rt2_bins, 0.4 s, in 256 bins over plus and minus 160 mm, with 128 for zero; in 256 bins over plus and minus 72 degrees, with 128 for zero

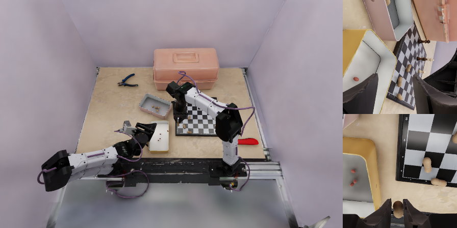R 258 -34 108, 1 10 -99, 5 -99 -10, 14. L 217 109 110, 91 -19 -38, 29 -37 88, 46. Camera -161 12 962, 48 -1 -88, -1 -100 1

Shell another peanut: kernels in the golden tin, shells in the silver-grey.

0 133 152 127 160 131 86 222 121 109 119 115 122 133 119
